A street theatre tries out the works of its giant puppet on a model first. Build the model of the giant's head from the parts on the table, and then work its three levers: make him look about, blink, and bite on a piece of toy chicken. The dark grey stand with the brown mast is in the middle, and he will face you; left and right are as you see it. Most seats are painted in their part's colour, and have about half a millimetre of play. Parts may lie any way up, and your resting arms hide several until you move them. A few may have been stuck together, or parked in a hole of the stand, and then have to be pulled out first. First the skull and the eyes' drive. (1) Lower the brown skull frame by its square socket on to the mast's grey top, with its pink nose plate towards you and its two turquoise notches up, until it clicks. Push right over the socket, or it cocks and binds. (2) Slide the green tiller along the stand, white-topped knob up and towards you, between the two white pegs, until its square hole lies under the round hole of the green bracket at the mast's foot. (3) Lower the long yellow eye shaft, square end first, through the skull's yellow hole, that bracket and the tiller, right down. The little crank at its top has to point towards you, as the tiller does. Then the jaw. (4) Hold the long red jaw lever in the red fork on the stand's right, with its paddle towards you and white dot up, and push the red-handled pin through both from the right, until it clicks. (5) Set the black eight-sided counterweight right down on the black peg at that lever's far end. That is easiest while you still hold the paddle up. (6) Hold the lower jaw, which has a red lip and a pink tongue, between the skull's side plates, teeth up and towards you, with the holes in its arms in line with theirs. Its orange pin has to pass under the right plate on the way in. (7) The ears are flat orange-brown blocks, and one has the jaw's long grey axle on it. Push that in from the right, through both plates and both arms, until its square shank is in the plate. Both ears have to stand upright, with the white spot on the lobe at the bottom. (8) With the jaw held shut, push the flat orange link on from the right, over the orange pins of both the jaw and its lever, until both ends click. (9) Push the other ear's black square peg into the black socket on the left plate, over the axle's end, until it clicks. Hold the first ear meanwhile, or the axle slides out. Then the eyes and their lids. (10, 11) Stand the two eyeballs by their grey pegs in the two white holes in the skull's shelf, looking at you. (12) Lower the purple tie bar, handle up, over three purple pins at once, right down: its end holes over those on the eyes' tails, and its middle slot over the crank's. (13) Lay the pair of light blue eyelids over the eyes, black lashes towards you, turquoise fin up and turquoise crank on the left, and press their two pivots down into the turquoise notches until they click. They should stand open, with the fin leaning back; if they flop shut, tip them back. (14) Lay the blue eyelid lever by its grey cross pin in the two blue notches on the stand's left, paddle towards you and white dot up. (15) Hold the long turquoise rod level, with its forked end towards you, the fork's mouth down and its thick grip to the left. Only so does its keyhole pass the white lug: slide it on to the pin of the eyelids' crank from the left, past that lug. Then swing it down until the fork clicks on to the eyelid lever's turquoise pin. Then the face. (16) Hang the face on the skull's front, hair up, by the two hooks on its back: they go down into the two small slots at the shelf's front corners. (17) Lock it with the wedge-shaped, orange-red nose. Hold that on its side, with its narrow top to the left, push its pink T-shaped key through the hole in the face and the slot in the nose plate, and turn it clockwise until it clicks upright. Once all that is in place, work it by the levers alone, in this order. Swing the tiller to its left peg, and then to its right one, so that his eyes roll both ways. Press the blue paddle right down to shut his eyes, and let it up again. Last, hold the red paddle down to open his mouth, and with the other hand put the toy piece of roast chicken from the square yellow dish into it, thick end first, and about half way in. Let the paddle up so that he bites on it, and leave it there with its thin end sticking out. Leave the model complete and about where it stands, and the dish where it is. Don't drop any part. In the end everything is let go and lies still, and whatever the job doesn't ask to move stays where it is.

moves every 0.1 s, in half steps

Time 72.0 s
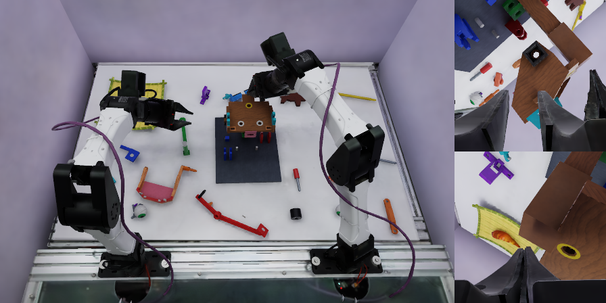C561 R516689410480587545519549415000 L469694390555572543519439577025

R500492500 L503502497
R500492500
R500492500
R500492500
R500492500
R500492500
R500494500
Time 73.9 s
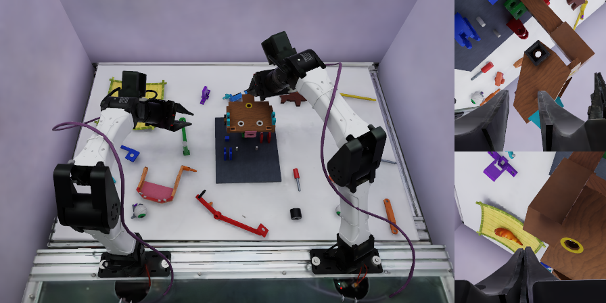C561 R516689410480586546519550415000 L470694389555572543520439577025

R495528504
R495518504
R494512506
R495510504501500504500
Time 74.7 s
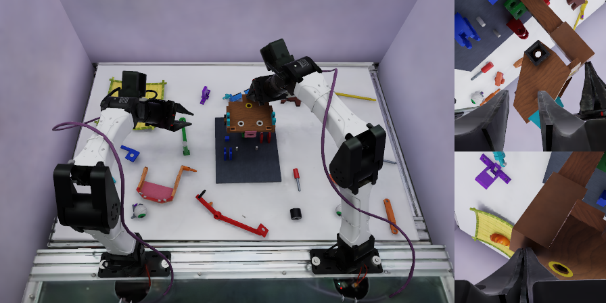C561 R516694410480586546519549415000 L470694389555572543520439577025

R499516496
R499516496
R499516498
R499516498
R499516496
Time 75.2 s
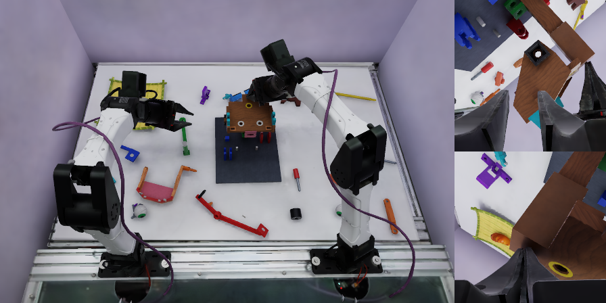C561 R516694410479586547518550416000 L470694389555572543520439577025

R499516496
R500500500500500500500
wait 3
R506516492492500496500
R509530484487500492500
R513544478481500490500
R518558472478500485500
R519564470475500483500
R521570469475500483500
R521570469475500483500
R521570469475500483500
R515554478481500488500
R509538484487500492500
R504522492492500496500
R499506498497500499500
R501508496
R501508496
R501508496
R501508496
R501508496
R501508496
R501508496
R501508496
R501508496
R501508496
R501508496
R501508496
R499506498
R499506498
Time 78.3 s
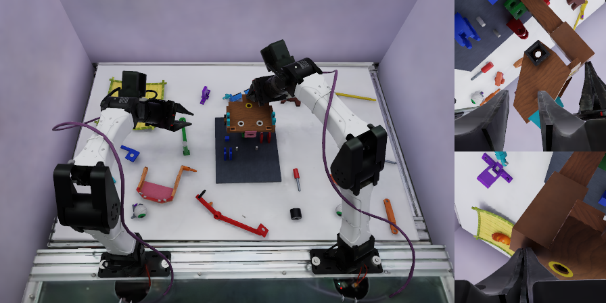C561 R516694410479586547518550415000 L470694389555572543520439577025

R499506498
R500506500
R501506502
R499506503
R499506503
R501506502
R501506502
R500506500
R500506500
R500506500
R500506500
R504502494497500499500 L486496479515520512509
R507500489494500496500 L472494459531540521509
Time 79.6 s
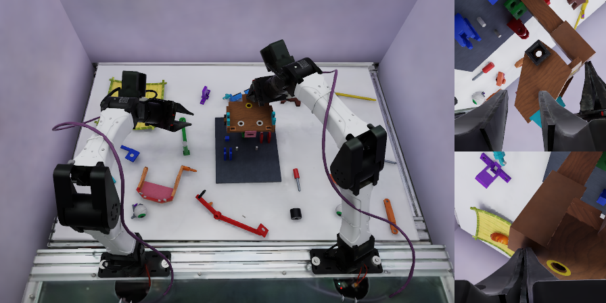C561 R516694409479586546518550415000 L470694388555571543523437574030

R506488487492500496500 L445484437551556535507
R506474487493502498500 L424478423564562543500
R526458472491506499500 L412488434574562552500
R543444455489510500500 L418500444579564559500
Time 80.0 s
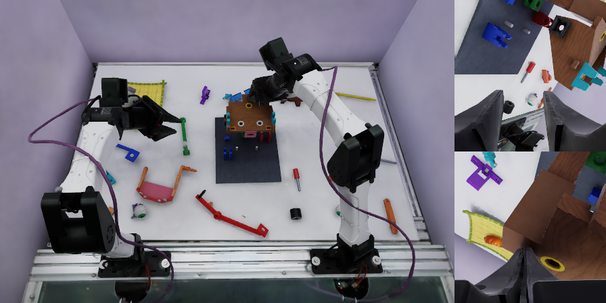C561 R517694408482589541519544412000 L460689379554567552551426543033

R574422433486518503500 L440532475577564566500
R600398413487526507500 L454552502578564570500
R622384397488534508500 L473576531579562572500
R632380393494538513500 L483586548581560573500
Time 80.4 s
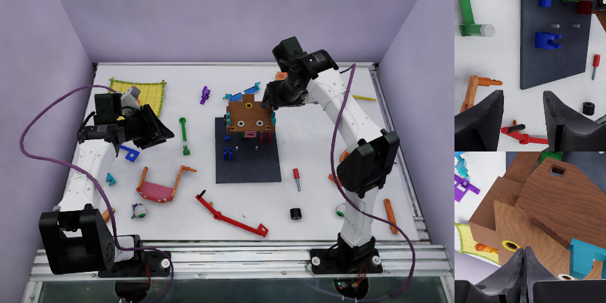C561 R529687396487594532512533406000 L454698375552563558577436501033

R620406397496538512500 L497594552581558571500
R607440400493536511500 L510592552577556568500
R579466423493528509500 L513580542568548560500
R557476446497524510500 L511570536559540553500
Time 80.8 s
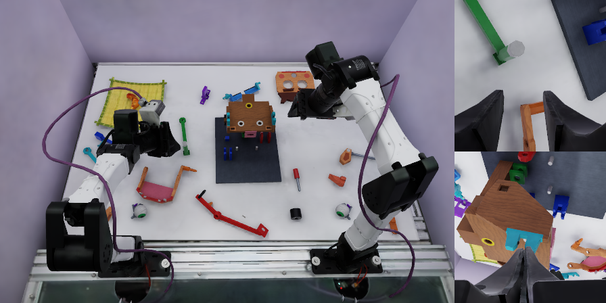C561 R544681382491596527497526404000 L458714377552559561585464462033

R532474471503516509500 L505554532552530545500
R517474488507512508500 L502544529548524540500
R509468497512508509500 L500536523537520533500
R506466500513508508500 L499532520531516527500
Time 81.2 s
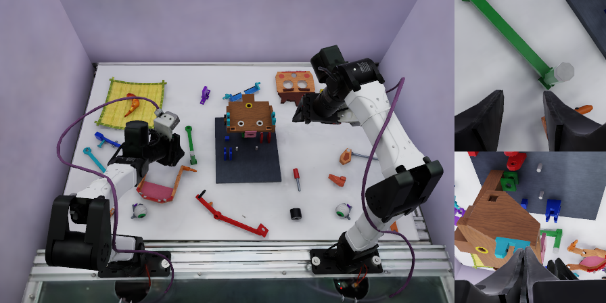C561 R546682379492597524494523403000 L460721377552556564583484447033

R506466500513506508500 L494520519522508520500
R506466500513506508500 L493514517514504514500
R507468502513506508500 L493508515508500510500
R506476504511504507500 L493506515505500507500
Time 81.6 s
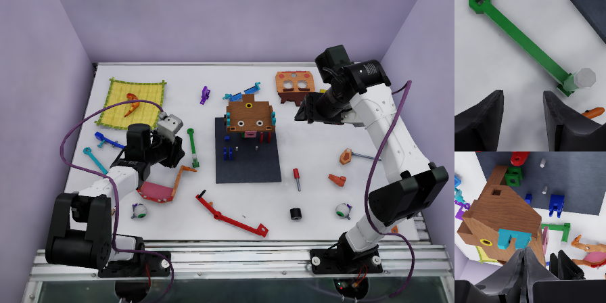C561 R548678378490596527491526404000 L460722378552554566581493442033

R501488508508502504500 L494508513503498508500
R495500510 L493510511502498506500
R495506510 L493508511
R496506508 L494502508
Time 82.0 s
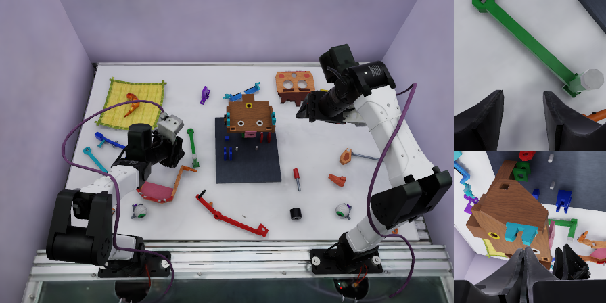C561 R548677379489595530490529405000 L459723379550555567581495442033

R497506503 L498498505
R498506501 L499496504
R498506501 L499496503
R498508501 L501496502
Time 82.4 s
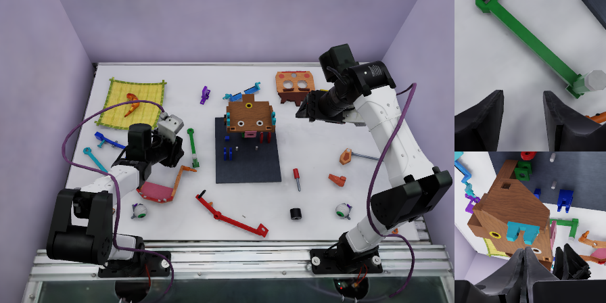C561 R548677379489595531490529405000 L459723380550555567582496442033

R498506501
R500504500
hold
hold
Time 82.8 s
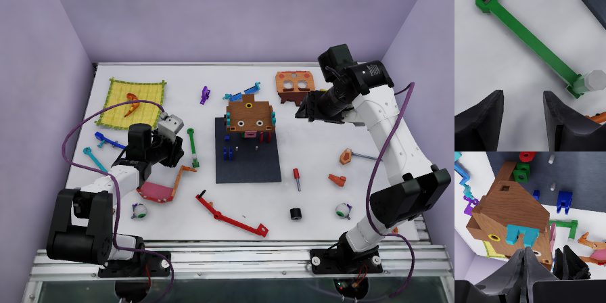C561 R547677379489595530490529405000 L459723380550555567582496442033

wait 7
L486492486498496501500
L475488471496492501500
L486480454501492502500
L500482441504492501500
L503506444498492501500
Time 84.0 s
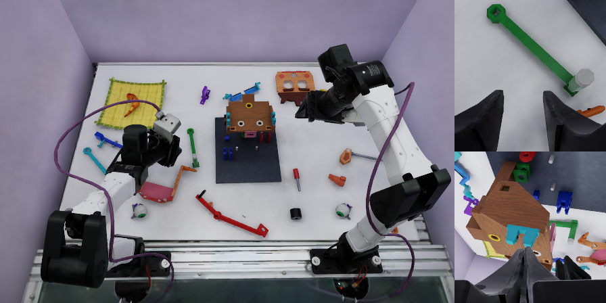C561 R547677379489595530490529405000 L459715377549549572583501444033

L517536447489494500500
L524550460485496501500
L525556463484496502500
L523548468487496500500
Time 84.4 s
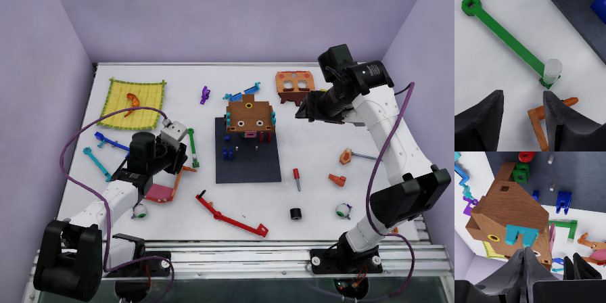C561 R548677379489595529490528405000 L464717372550551571582500442033

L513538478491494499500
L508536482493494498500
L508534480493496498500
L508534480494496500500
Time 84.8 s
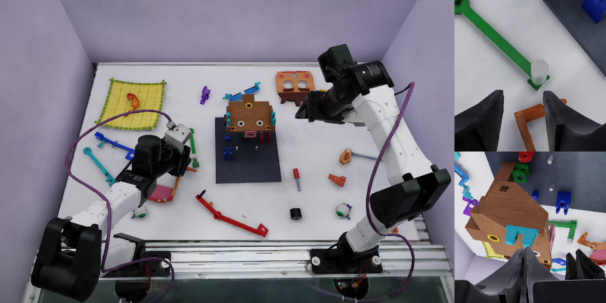C561 R548678379489595529490528405000 L466719370550551570582499443033

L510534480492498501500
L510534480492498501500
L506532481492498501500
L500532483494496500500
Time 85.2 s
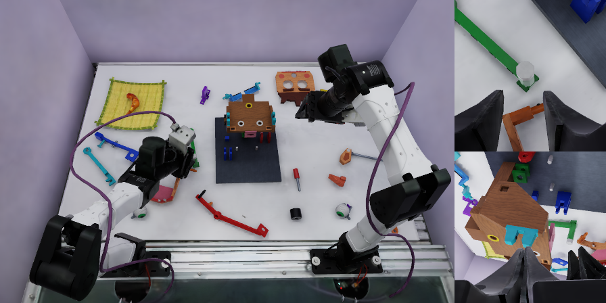C561 R548678379489595529490528405000 L469719369551551569581499441033

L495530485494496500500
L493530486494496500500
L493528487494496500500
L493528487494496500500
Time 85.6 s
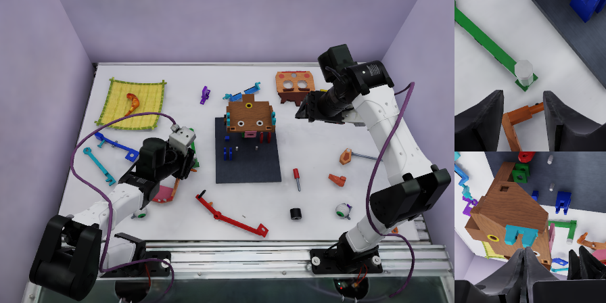C561 R548678379489595529490528405000 L469721369551551569581498442033

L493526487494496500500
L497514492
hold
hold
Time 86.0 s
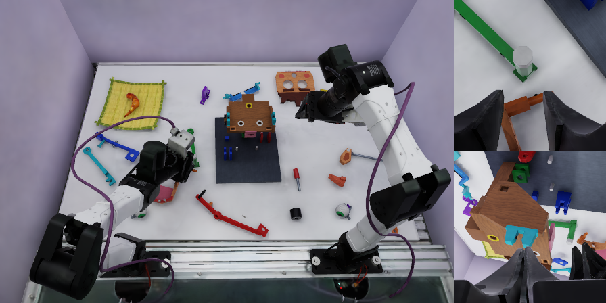C561 R548678379489595529490528405000 L468723367549553569582497443033

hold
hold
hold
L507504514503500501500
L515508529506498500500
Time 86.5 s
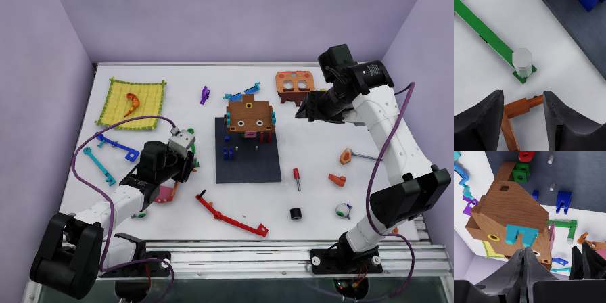C561 R548677379489595529490528405000 L468723368549553569582497443033

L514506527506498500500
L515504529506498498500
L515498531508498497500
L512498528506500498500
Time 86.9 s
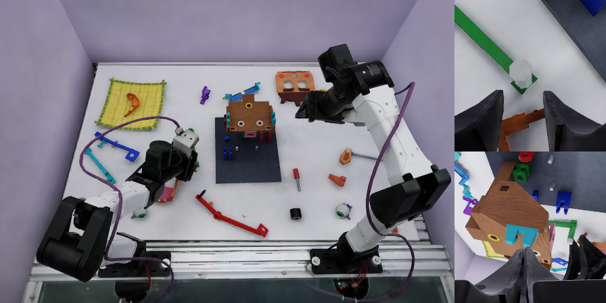C561 R548677379489595529490528405000 L470728370549554569582497444033

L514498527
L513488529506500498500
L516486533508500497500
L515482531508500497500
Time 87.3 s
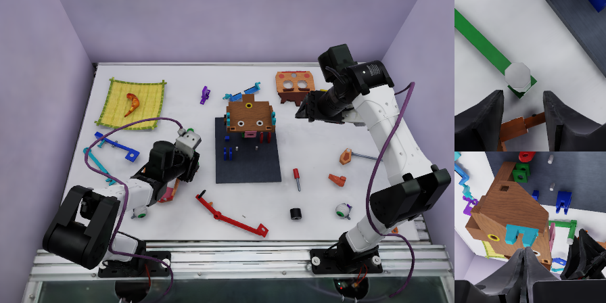C561 R548677379489595529490528405000 L471731371549556568582497443033

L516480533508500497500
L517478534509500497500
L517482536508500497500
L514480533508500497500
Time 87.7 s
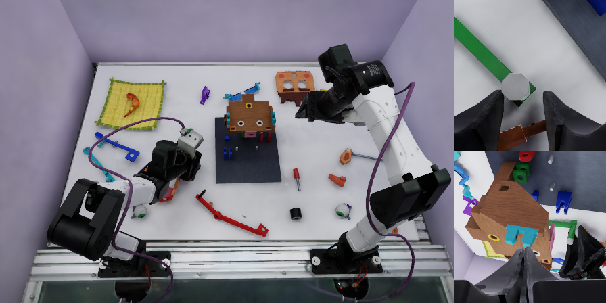C561 R548677379489595529490528405000 L472733372549556567582497443033

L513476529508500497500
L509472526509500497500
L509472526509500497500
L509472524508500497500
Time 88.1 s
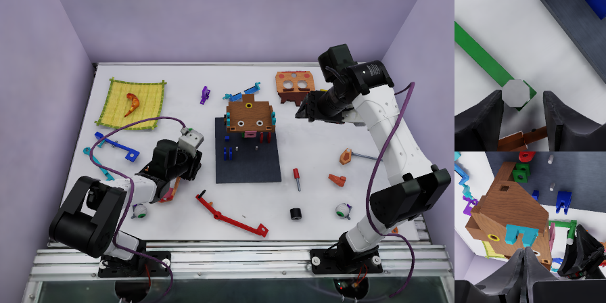C561 R548677379489595529490528405000 L473733373549555567582497443033

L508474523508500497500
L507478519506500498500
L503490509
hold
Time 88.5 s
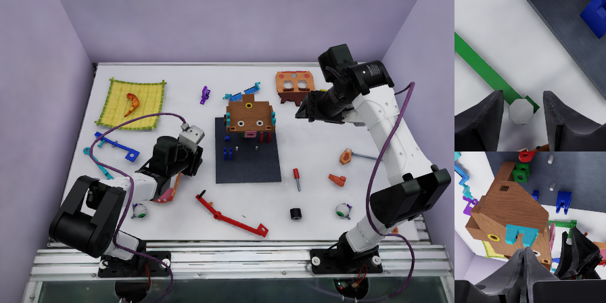C561 R548677379489595529490528405000 L474729376549552569582498443033

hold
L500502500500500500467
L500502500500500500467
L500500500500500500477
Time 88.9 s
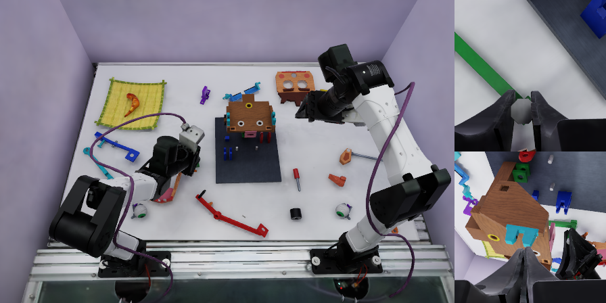C561 R548677379489595529490528405000 L474730376549553569582498443015

L500500500500500500487
L500500500500500500487
L500500500500500500487
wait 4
L497484497496498501490
L494468494492496503490
L504452492494496502490
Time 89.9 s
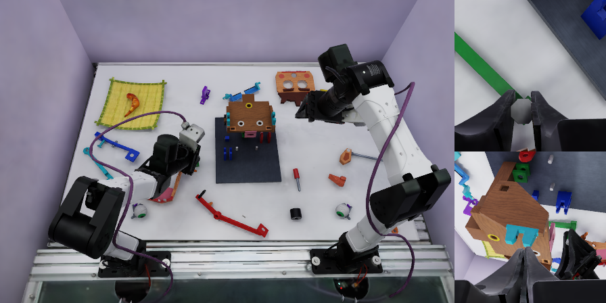C561 R548677379489595529490528405000 L474728376548554569583498444015

L513442489
L530456477497496503490
L538476465491496505490
L560476447492498507490
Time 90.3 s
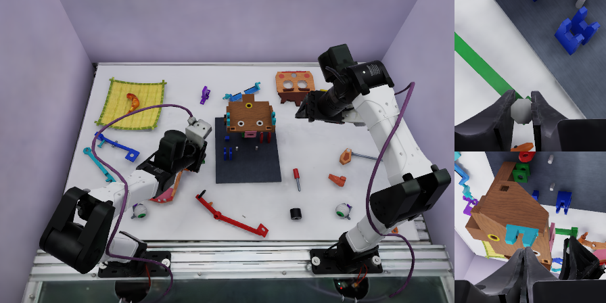C561 R548677379489595529490528405000 L480720373549554568582498442015

L578464438496500506490
L596434431504504499490
L607412432512506492490
L600440447511506490490
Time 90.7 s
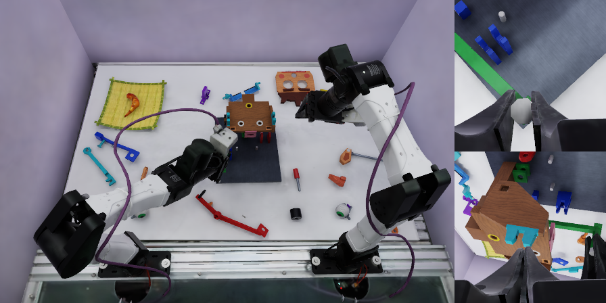C561 R548677379489595529490528405000 L496714363555553565577499436015

L593474464508504493490
L568514493503500497490
L552532515
L541532526505496496490
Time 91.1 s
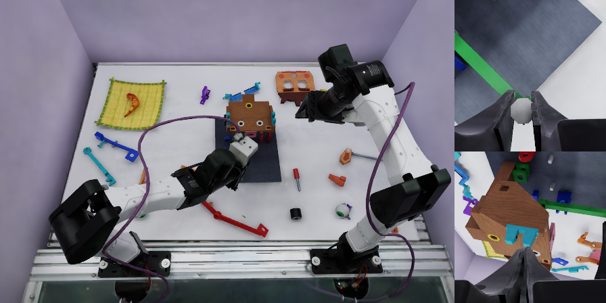C561 R548677379489595529490528405000 L510716358558554562573500432015

L540524528506498494490
L545520524507500491490
L544518522507500491490
L540518517508502493490
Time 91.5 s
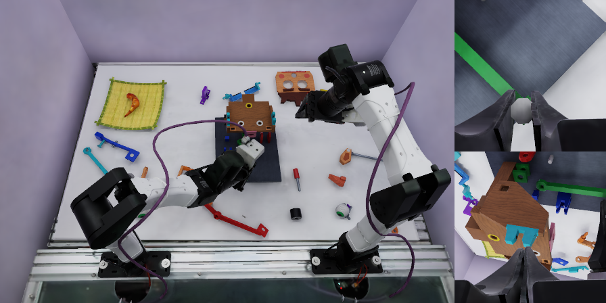C561 R548677379489595529490528405000 L514723360557555561573500432015

L535516515508502493490
L524502515508500493490
L517490513508500493490
L510484509506498494490
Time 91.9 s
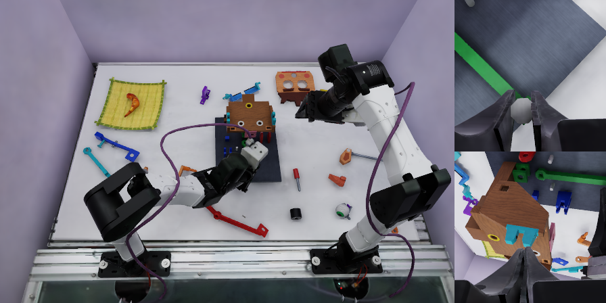C561 R548677379489595529490528405000 L517727361558554561572500431015

L506484506505498496490
L506486506505500496490
L505486507
L505488507
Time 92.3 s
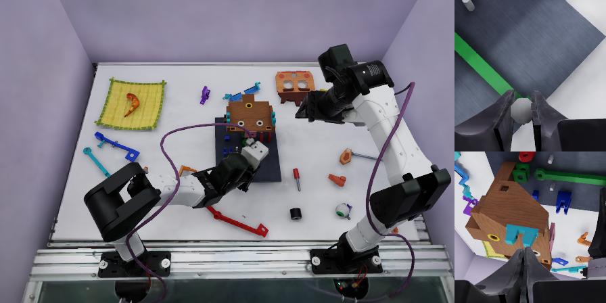C561 R548677379489595529490528405000 L518726361559552561572500431015

L502490506
L501492504
L499496503
hold
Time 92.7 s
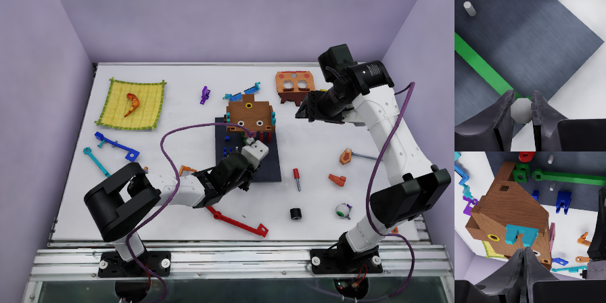C561 R548677379489595529490528405000 L519725362560551562572499431015

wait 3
L498502505
L498504511
L499508515502502499490
L500510513
L500512517
L499512520
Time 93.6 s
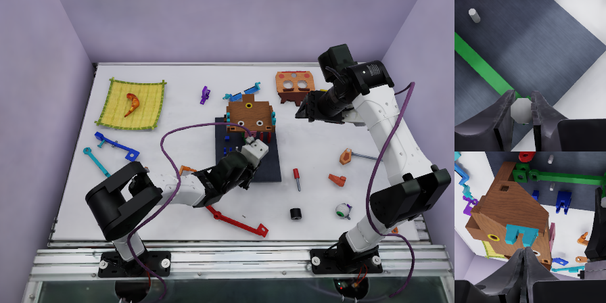C561 R548677379489595529490528405000 L519725363560549563572500431015

L499510522
L501508521
L499506522
L498504524
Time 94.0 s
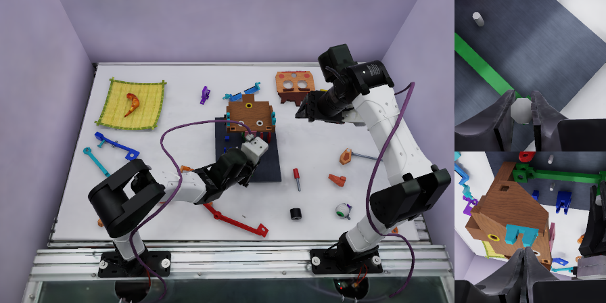C561 R548677379489595529490528405000 L519726365560550562572500431015

L498504524
L500506523
L500506523
L500506519
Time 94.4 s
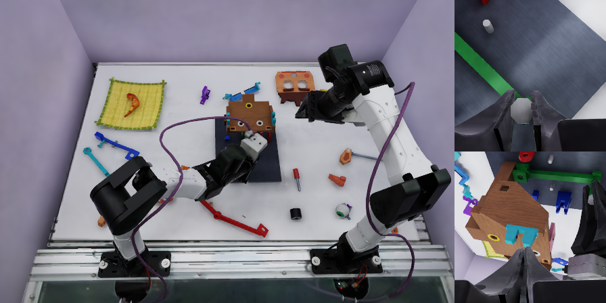C561 R548677379489595529490528405000 L518726369560550563572500431015

L500506513
L500506506
L501506504
L501504504
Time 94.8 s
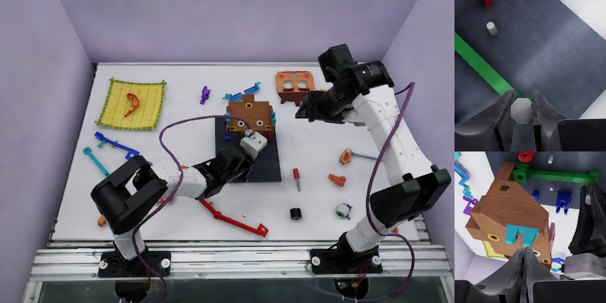C561 R548677379489595529490528405000 L518726370560550563572500431015

L501504504
L501504502
L501504497
L499504498
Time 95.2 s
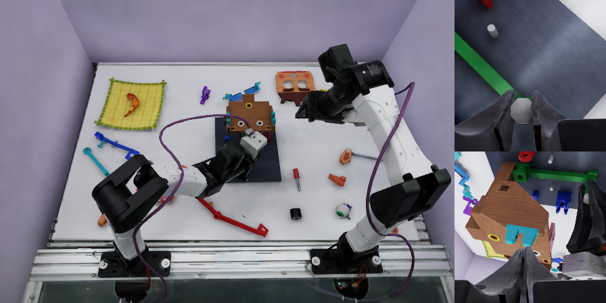C561 R548677379489595529490528405000 L518726370560550562572500430015

hold
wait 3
L498504501
L496506501502498499490
L496506501
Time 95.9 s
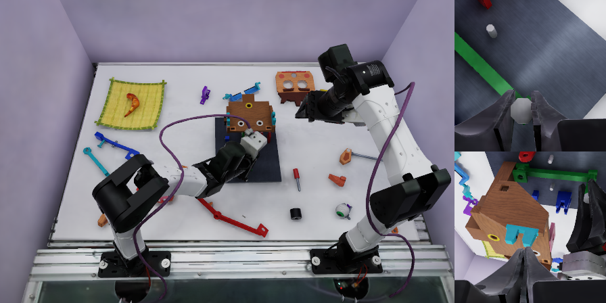C561 R548677379489595529490528405000 L519726370561550562572500430015

L496504501
L495506498
L492508496
L492508496
L494508496
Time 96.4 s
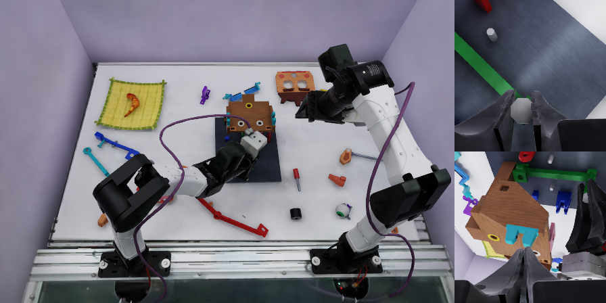C561 R548677379489595529490528405000 L519726371561549563572500430015

L494508496
L495508498
L495506498
L495506498
